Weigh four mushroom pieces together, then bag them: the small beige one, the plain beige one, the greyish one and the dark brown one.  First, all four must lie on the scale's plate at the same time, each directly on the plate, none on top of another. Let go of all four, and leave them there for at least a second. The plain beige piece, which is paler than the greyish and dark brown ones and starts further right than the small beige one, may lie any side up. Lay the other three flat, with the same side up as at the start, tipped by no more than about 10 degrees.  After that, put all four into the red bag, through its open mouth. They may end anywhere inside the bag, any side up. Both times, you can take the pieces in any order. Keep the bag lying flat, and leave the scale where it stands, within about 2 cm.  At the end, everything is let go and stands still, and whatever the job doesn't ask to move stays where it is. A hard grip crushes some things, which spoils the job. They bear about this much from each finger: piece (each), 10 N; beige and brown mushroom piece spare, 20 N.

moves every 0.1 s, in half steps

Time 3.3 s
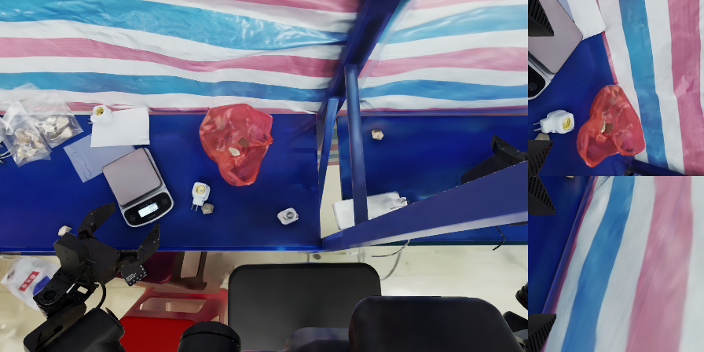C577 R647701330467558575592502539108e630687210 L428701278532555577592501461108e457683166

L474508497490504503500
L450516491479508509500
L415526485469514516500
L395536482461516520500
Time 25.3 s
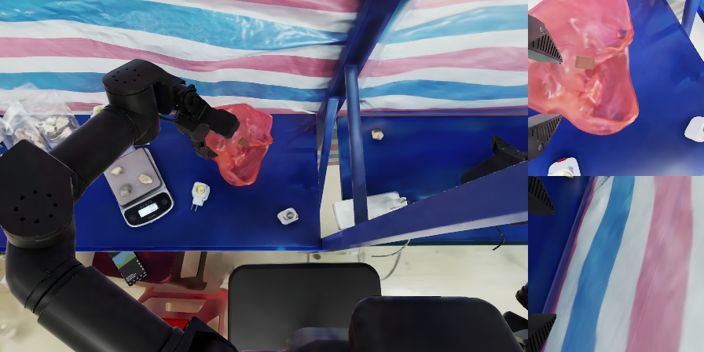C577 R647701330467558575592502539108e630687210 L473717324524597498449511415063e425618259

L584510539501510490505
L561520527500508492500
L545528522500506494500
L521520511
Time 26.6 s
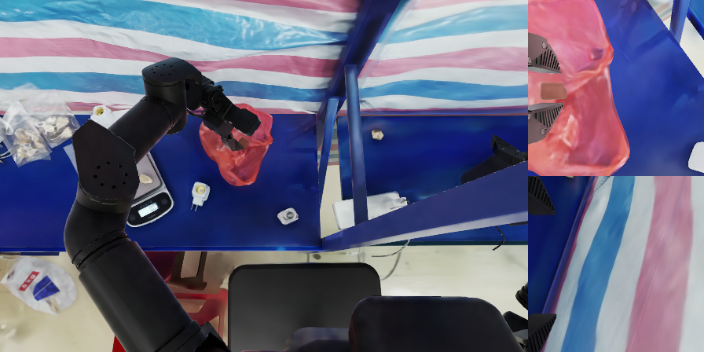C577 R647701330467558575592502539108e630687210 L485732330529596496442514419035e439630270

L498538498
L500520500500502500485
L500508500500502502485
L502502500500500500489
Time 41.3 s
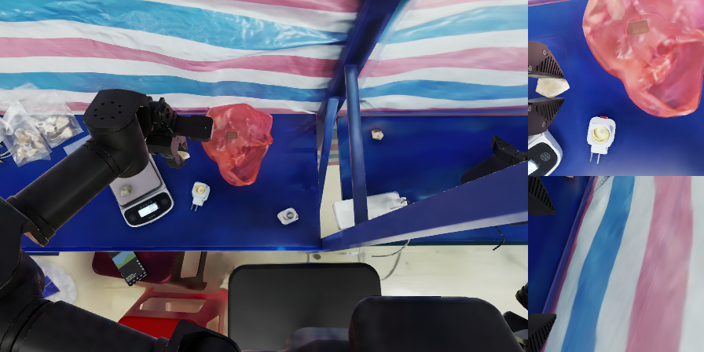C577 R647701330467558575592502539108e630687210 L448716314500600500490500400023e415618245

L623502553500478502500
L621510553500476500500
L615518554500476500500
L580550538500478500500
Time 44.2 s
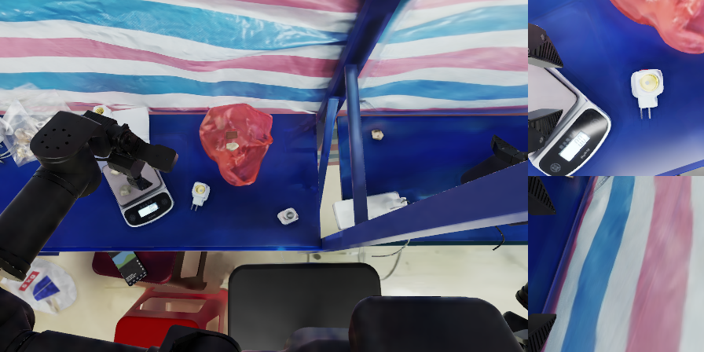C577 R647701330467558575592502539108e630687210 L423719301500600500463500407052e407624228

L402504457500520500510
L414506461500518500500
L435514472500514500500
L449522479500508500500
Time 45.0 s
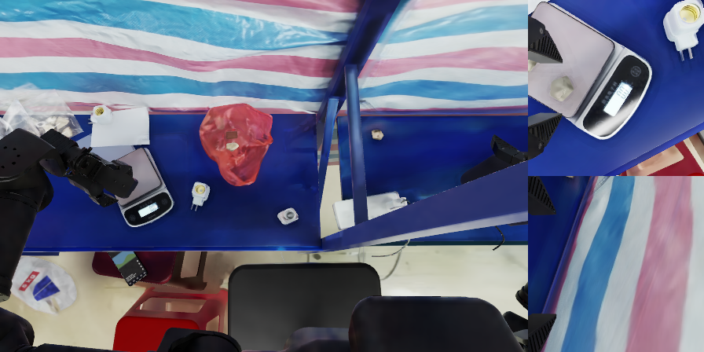C577 R647701330467558575592502539108e630687210 L406722293500600500451500413059e406626222

hold
hold
L502504498500478500483
L502508496500456500483
L506512494500452500486
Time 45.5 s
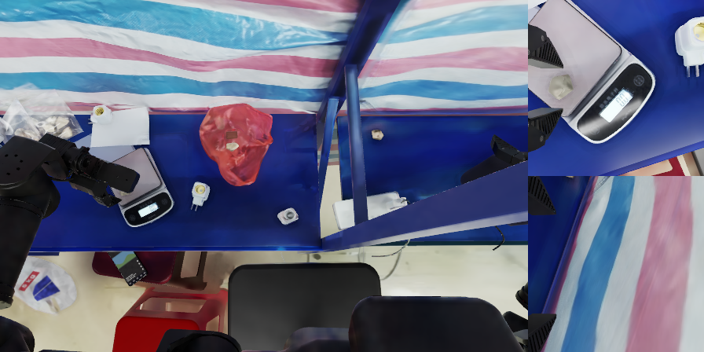C577 R647701330467558575592502539108e630687210 L405723293499600500469500405045e405628219

L508514498500458500495
L506520498500478500500
L504528496
L502520496500500500486
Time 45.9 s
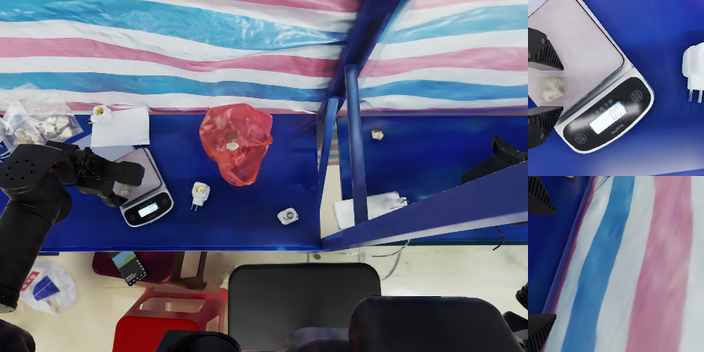C577 R647701330467558575592502539108e630687210 L406727293500600500483500402041e405629218

L500508498500500500486
L500502500500500500488
L500502500500500500495
L500488500
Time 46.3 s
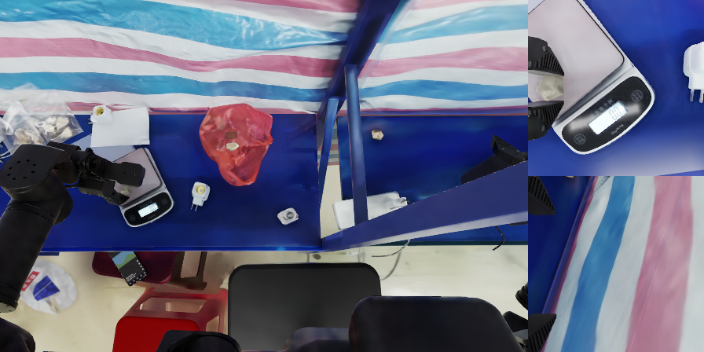C577 R647701330467558575592502539108e630687210 L406728293499600500483500402030e405629218

L500476500
L502458502
L502448504
L502464506
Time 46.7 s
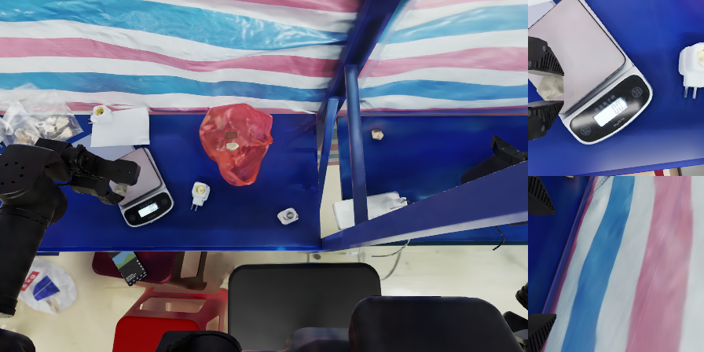C577 R647701330467558575592502539108e630687210 L405721292499600500483500401030e405629215

L504486506
L504496502
L502498500
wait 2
L527492512500504500500
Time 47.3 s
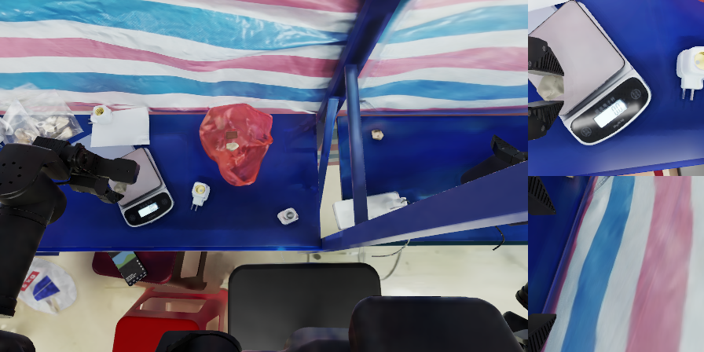C577 R647701330467558575592502539108e630687210 L406720293499600500483500402030e405629216

L555486521500506500500
L594482537500512498500
L616482542500516498500
L630490547500518500500
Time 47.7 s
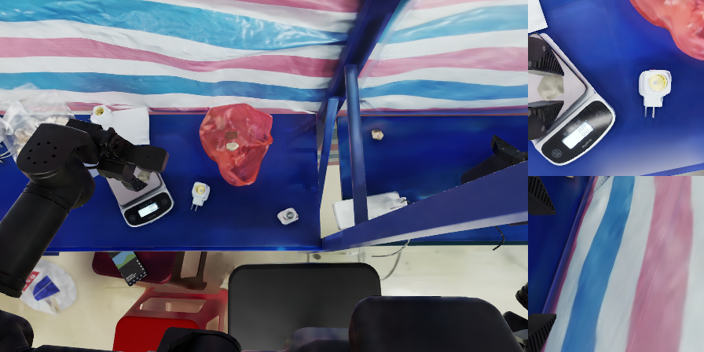C577 R647701330467558575592502539108e630687210 L425716301500600501475501403030e406625224

L632498545498518500500
L632502545498518502500
L630502545500518502500
L632504545500518500500
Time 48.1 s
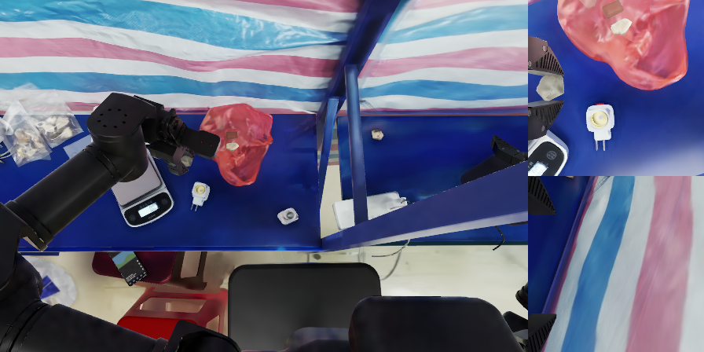C577 R647701330467558575592502539108e630687210 L452716310500600500464500407030e414618243

L632504547500518500500
L628508549500518500500
L626512549500516500500
L590548537500514500500
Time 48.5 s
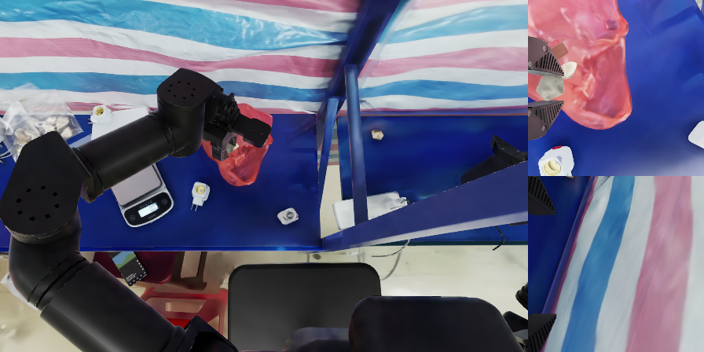C577 R647701330467558575592502539108e630687210 L477718320500600500452500412030e428617261

L559578525500512500500
L520590507498506502500
L506580500
L496558500
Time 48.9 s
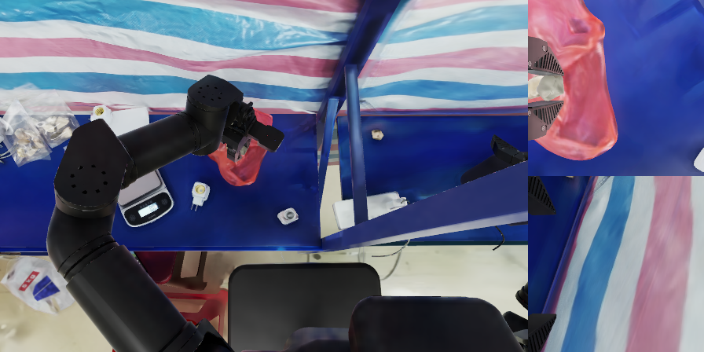C577 R647701330467558575592502539108e630687210 L482733322500600500449500414030e436623268

L496544498
L498522500500500500505
L500510500500502500505
hold
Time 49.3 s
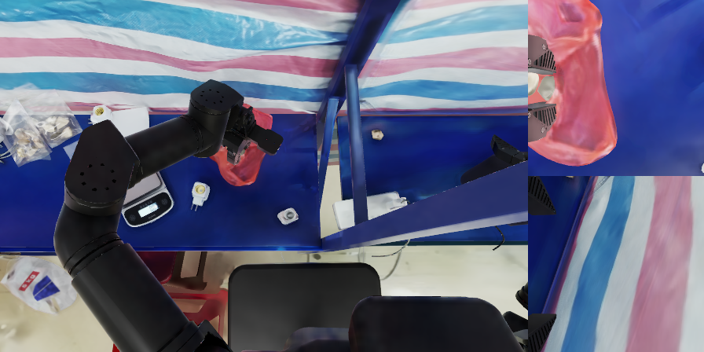C577 R647701330467558575592502539108e630687210 L482737322500600500448500415033e437626269

hold
hold
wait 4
L500484500
L500466500
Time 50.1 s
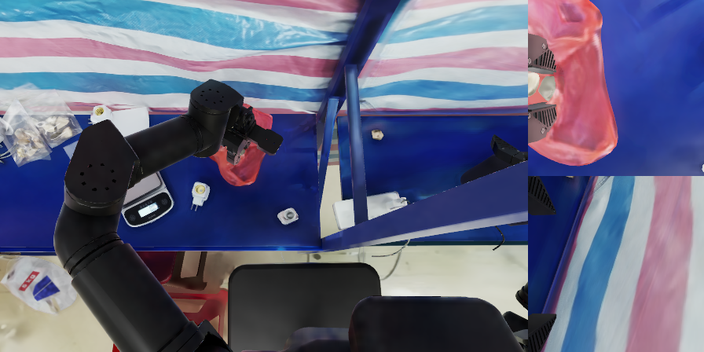C577 R647701330467558575592502539108e630687210 L482735322499600500448500415034e436625268

L496432500500490500500
L496408500500482498500
L450414493502472498500
L405432483502466498500
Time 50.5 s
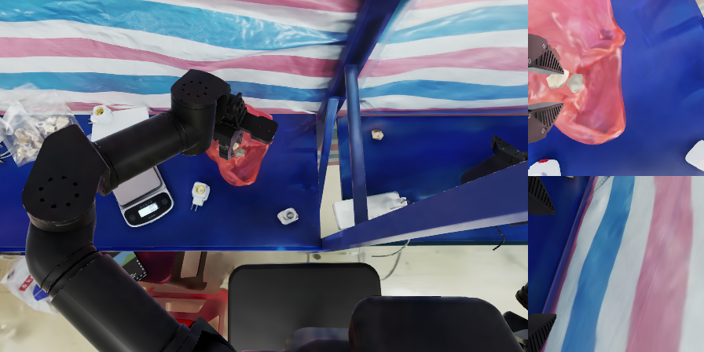C577 R647701330467558575592502539108e630687210 L475721321500600500462500408034e429619262

L371466475500462500500
L369488473500462500500
L363500471498462500505
L361498470498462500505
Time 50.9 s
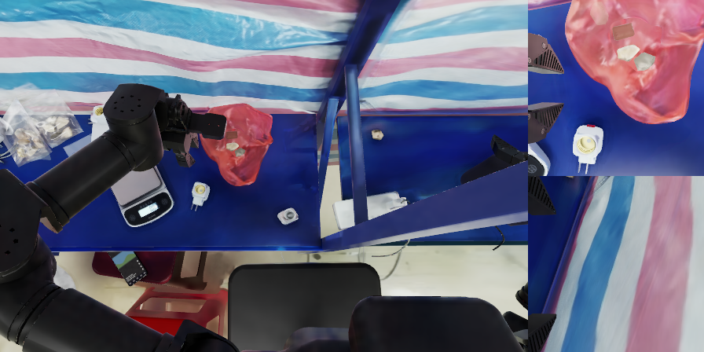C577 R647701330467558575592502539108e630687210 L447718315500600500487500401036e415619246

L361498474500462500511
L359498474502460500509
L363498475500462500506
L367498477500464500500
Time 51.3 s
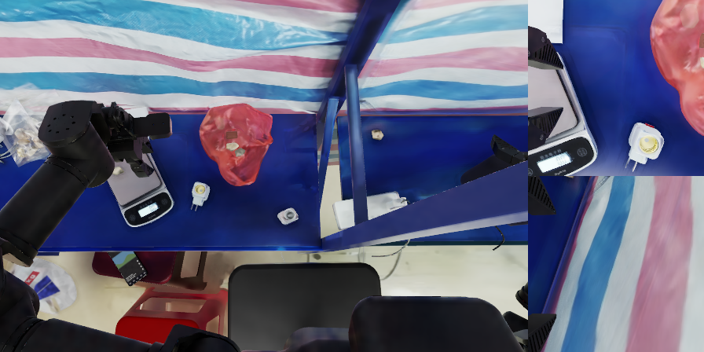C577 R647701330467558575592502539108e630687210 L420718310500600500514500401045e409622233

L385500480500468500500
L397504480500470500500
L425512486500478498500
L441520489500482500500
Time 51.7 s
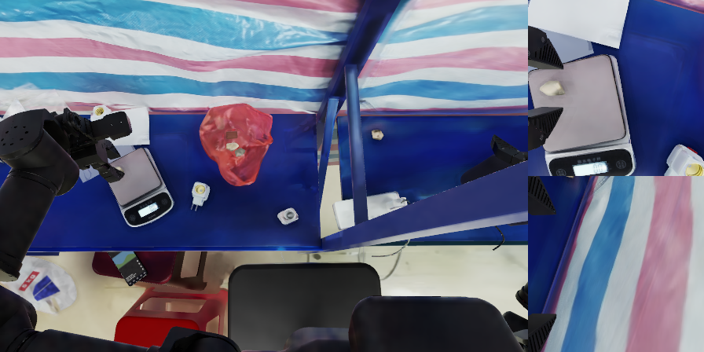C577 R647701330467558575592502539108e630687210 L401720307500600500532500405045e407624229

L468516492500490500500
L490506495
hold
hold
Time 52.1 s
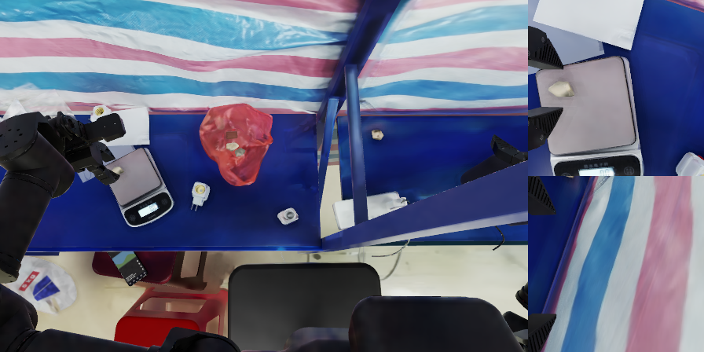C577 R647701330467558575592502539108e630687210 L399721306500600500534500406045e407625229

L504512500500504500487
L506526498500508500487
L504532496498504500490
L500530496
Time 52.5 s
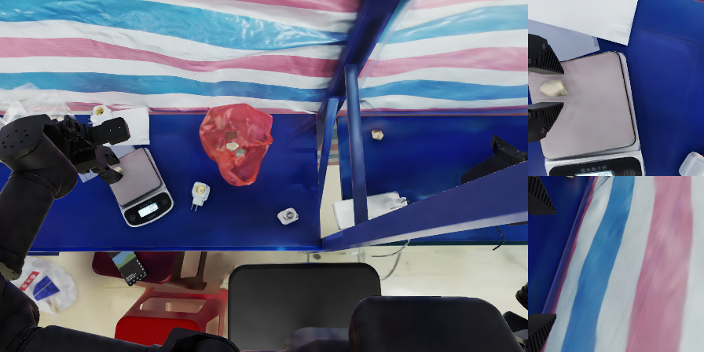C577 R647701330467558575592502539108e630687210 L399726306500600500531500405033e408625231

L498518498500500500484
L498508498500500500485
L498502500500500500488
hold
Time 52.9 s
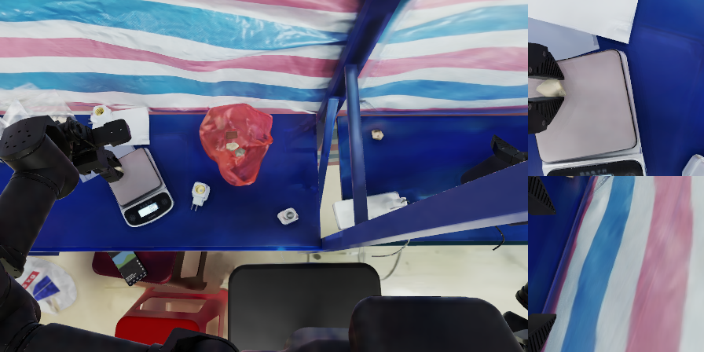C577 R647701330467558575592502539108e630687210 L399727306500600500531500405020e408625231

L500488500
L500476498
L502460500
L504450504
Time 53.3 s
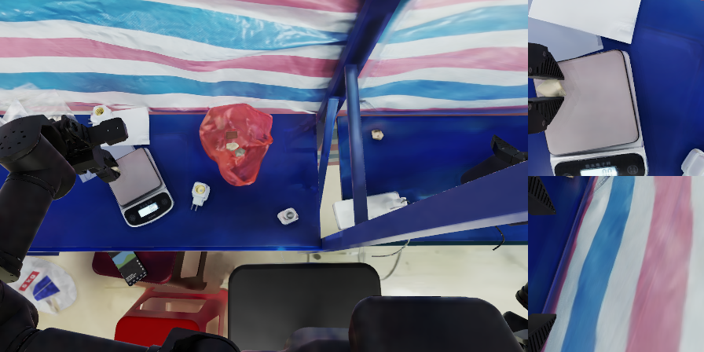C577 R647701330467558575592502539108e630687210 L399722305499600499531499405020e407625229

L506466506
L506486506
hold
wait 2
L528492508500504500500
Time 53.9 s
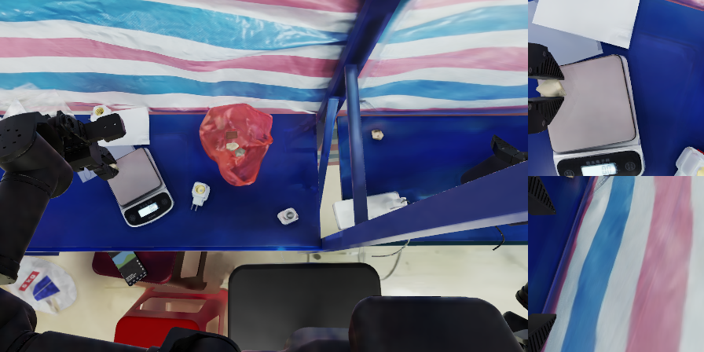C577 R647701330467558575592502539108e630687210 L400720306500600500531500405020e407624229

L553488515500508500500
L593482529500514500500
L612480534500516498500
L630486539500518498500
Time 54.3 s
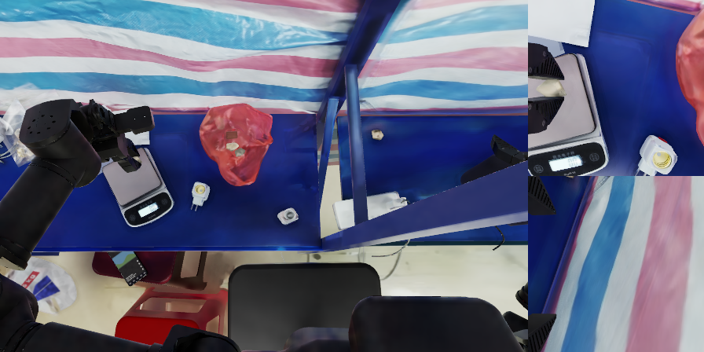C577 R647701330467558575592502539108e630687210 L418717311500600500523500403020e409622234

L628492539502516500500
L632498537500518500500
L630500535500518500500
L630502537500518500500
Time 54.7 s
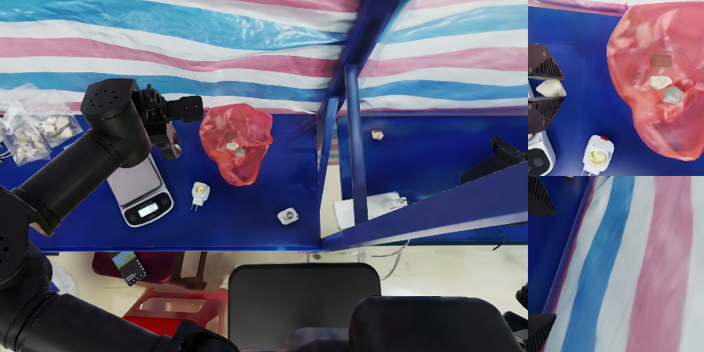C577 R647701330467558575592502539108e630687210 L444716319500600500512500401020e416619247

L630502535500518500500
L628502537500518500500
L628502537500518500500
L622510539500516500500
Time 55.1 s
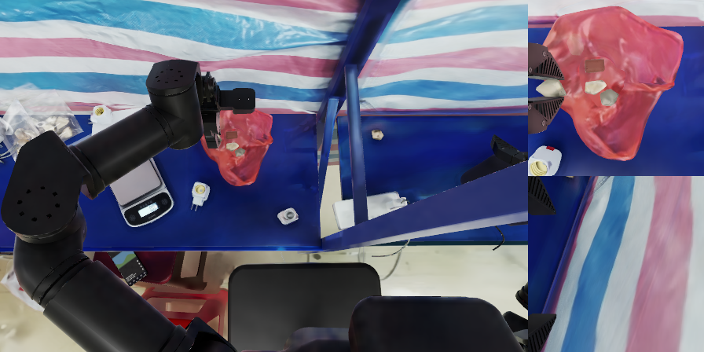C577 R647701330467558575592502539108e630687210 L470716327500600500499500400020e429618262

L618520536500516500500
L581552524500514500500
L547580515500512500500
L512586503
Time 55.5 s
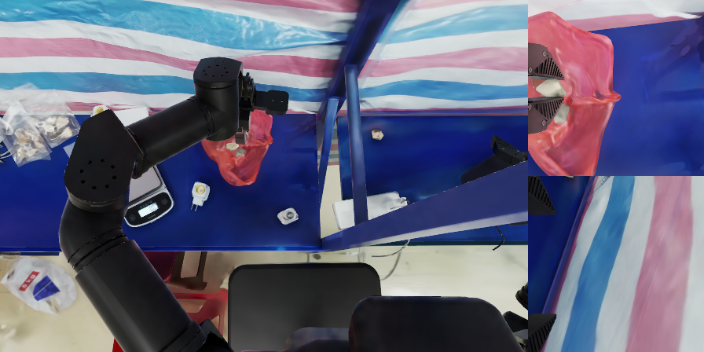C577 R647701330467558575592502539108e630687210 L485726331500600500490500401020e440623271

L504574498
L496552500
L498538500
L498520502500500500505
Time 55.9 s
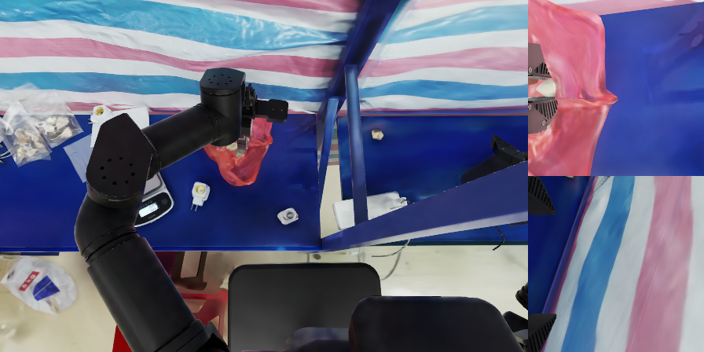C577 R647701330467558575592502539108e630687210 L485736331500600500490500401020e443629272

L500510500500502500505
hold
hold
hold
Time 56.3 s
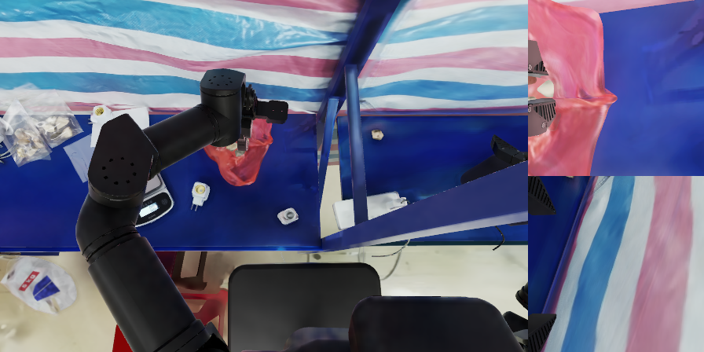C577 R647701330467558575592502539108e630687210 L485737331500600500489500401024e443629272

hold
L500484502
L500466502
L498434498
L494412496
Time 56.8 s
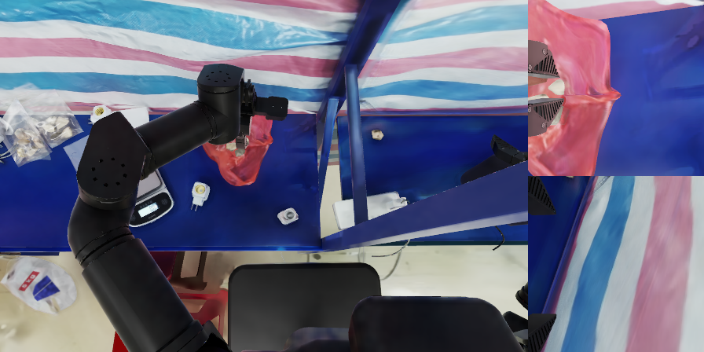C577 R647701330467558575592502539108e630687210 L484729331499600499489499401024e440625270

L469406478502500498521
L446412459502500498521
L433436448500500500540
L441456449500500500540
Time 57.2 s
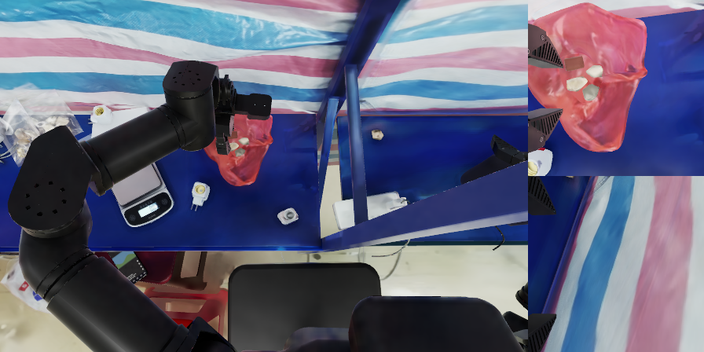C577 R647701330467558575592502539108e630687210 L473714323500600500489500401056e428617262

L452472457500500500540
L464478466500500500540
L483486481500502500532
L496494494498502500520
